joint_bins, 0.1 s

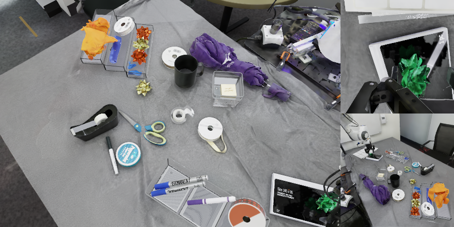R joints 10 37 18 -115 -23 149 114, 518 288 44, 0 -1 -100, 95 32 0, 73. Camera 902 52 777, -31 -34 -89, -74 67 0

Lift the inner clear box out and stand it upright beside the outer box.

127 124 129 125 129 127 127 209
